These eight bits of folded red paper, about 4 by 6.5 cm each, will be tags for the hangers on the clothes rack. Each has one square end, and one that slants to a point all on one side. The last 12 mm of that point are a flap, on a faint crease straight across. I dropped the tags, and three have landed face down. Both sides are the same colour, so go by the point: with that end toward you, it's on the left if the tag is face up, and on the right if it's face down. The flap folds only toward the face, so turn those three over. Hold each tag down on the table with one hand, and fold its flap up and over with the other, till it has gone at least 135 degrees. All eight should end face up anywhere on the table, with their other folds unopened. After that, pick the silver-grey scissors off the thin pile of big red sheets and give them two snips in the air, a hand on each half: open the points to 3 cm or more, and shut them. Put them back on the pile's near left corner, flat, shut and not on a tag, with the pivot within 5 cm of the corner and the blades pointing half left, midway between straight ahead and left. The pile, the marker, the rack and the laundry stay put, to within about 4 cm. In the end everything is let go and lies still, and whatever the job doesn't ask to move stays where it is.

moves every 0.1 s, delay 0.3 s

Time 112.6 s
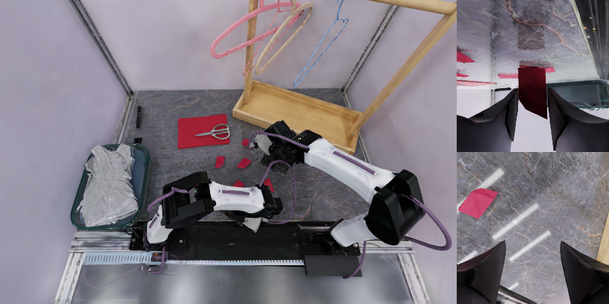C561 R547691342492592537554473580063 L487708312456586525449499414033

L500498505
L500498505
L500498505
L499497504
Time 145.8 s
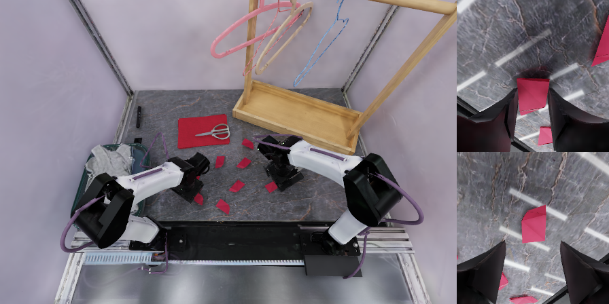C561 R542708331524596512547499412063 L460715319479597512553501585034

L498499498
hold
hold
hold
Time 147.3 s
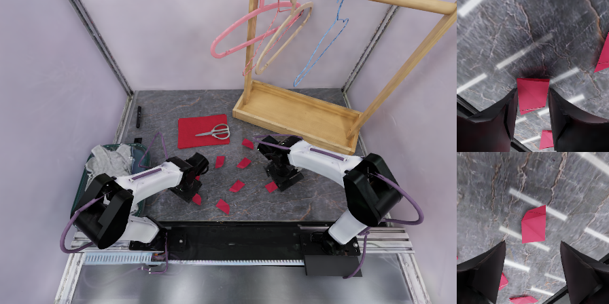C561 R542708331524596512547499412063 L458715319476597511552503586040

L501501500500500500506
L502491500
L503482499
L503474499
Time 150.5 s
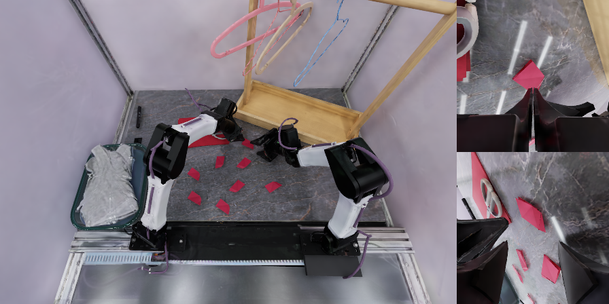C561 R524709375456563564546577456058 L511710384541584535578448535000

R495487508506499502500 L505497506502502497500
R496490506504499502500 L503497504
R497493504 L503495503
R498495503 L503494503
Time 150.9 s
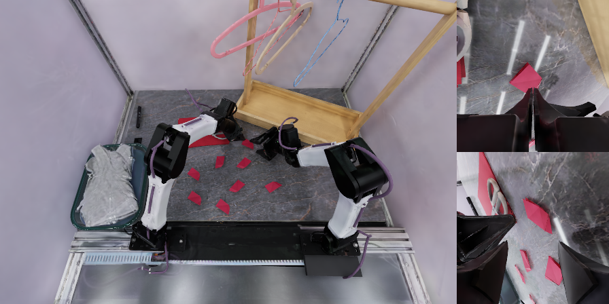C561 R523707376455560566546579460058 L513710386543583536577446533000

R498496502 L502495503
R499497502 L501497501
R499498502
hold
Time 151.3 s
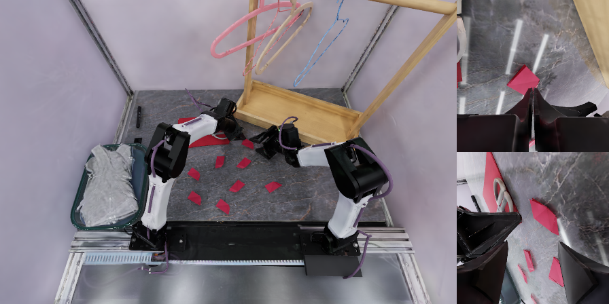C561 R523706377453557567545581462058 L513710386545582536577444532000

hold
hold
R500502498
R500501499
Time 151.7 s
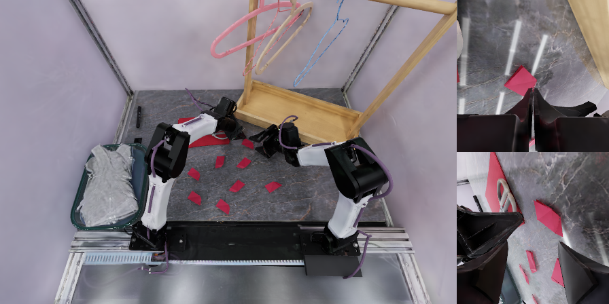C561 R522705378453556568545582463058 L513709387545581536576444531000

R501502499
R501502499
R501501499
hold
R501506499 L497503501
R501511499 L494505503
R500517499 L495507503
R499522500 L495508503
R497519502 L496509502
R496515503 L498509501
R494508503 L498508501
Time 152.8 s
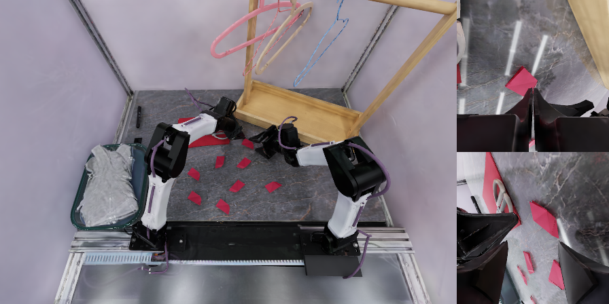C561 R522707378454558567545581462058 L513709387545582537576444532000

R492508503 L498507501
R492508502 L498507501
R492508502 L498507501
R496508500499501498488 L498508501
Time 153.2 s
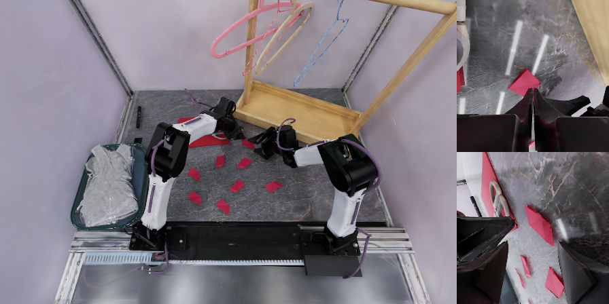C561 R521710379452556568544582463057 L512710387544582536577444532000

R499507500498501498488 L498509501
R501505500498502498480 L498510500
R502502501499502499488 L498511500
R502502501499502499486 L498514499
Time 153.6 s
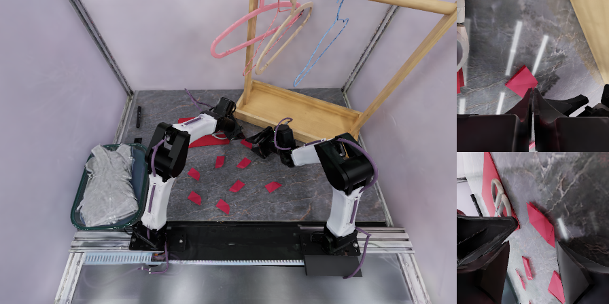C561 R518710380451555567544582464050 L513710388545582537577444532000

R502502500499502499493 L498517499
R502502500499502499493 L496521496499500501500
R502502500 L494524494498500502500
R502502500 L494520494498500502500
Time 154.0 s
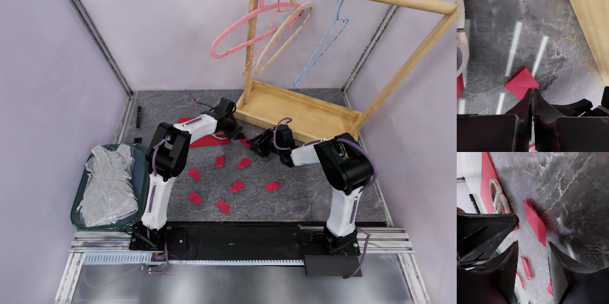C561 R518710380451556567545582464031 L513712388545581537576444531000

R502501500 L495514496
L496509498
L496509498
L496509497
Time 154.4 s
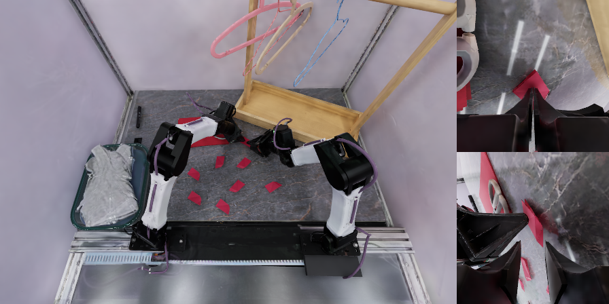C561 R519711380452557567545581463026 L512716387544582536577445532000

L496509497
L496508497
R499498500 L497506498
R499498500 L497506498
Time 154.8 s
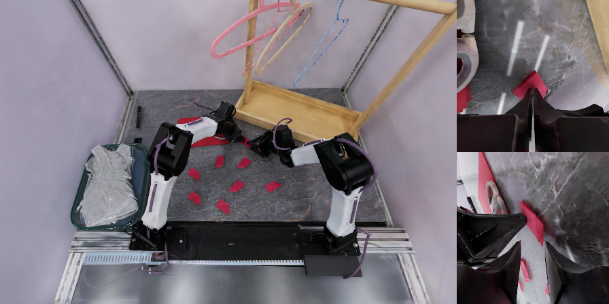C561 R519711380453557567545581463026 L512716387544582536577444531000

R499498500 L497506498
L497506498
L497505498
L497505498
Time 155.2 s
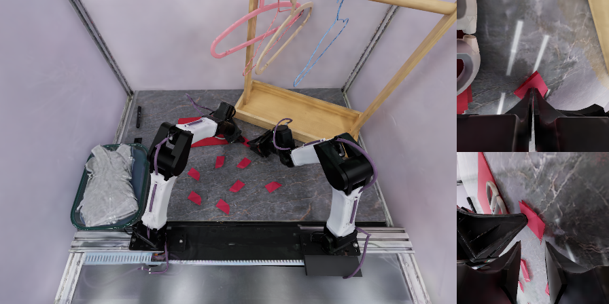C561 R519711380453558567545581462026 L512716387545582536577444531000

L497505498
L497505498
L497505498
L497504498
L498504498
L498504498
L498504498
L498504498
R496499503501500500494 L498504498
R493499505501500500494 L498504498
R492499506501500500494 L498504498
R491498507 L498504498
R492502506500500500494 L498504498
R495508505499500499495 L498504498
R498514504 L498503498
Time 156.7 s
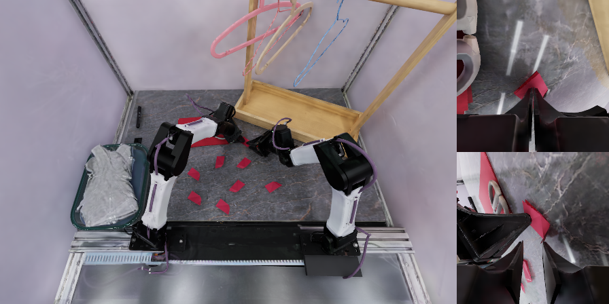C561 R517710380453556568545581463020 L512716387545581536577444531000

R499518503497501499500 L498503498
R500522502497501498500 L498503498
R500522502497501499500 L498503498
R500521502 L498503499
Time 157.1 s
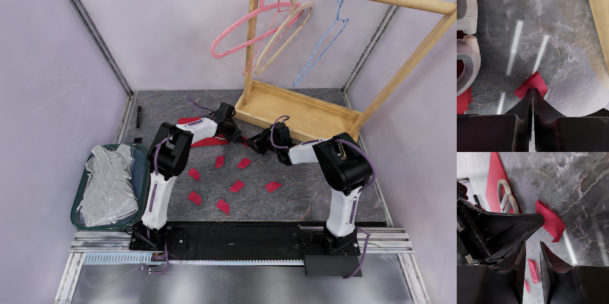C561 R515708382452555568544583465015 L512717387545582536577444531000

R500522502498501498500 L498503499
R501521500498501498500 L499502499
R501521499497501497500 L499502499
R502520499497501497500 L499502499
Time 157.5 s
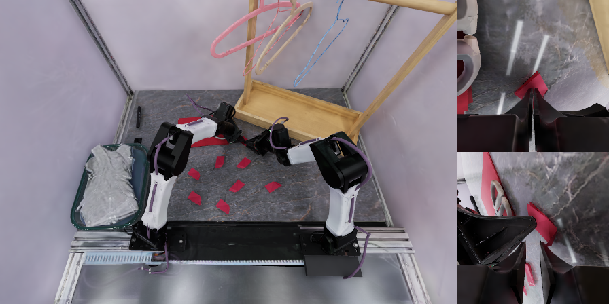C561 R515711382452556568544582464014 L512717387545582536577444531000

R503520498496501497500 L499502499
R501503502499501499500 L499502499
R499487505501501501500 L499502499
R500482503501501500500 L502486504502500499500
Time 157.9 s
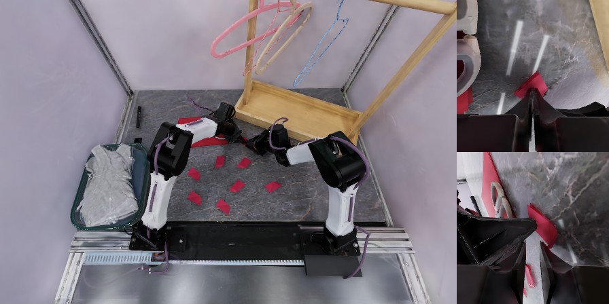C561 R515712382452555568544583465014 L512717387545582536577444531000

R501478502500501499500 L506470508504500496500
R502480500499501499500 L504467505502500498500
R503485499498501498500 L501464502501500499500
R503493499 L501465502
R503499498498501498500 L504465503502500497500
R502498500 L505465504503500496500
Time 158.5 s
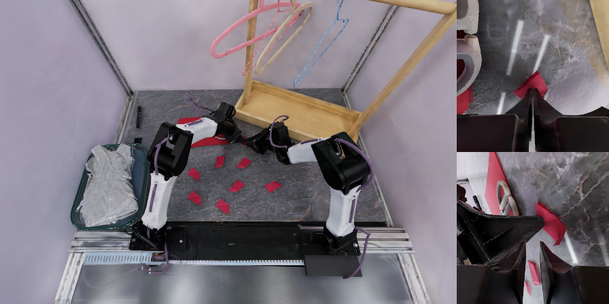C561 R515708382452555568544583465014 L512716387544582536577445532000

R502496501 L506465505504500496500
R502496501 L507465505504500495500
R502496501 L507465506504500495500
R501495501 L508466506505501495500
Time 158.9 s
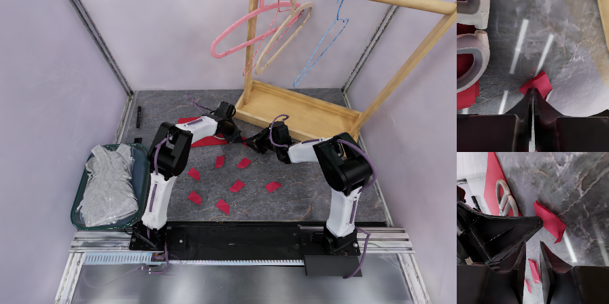C561 R515708382452557567545581463014 L511716386542584534578448533000

R501495502 L511466509506501493500
R500495502 L514465514509502491500
R500497502 L516466517510502491500
R500498501 L514472516509501492500
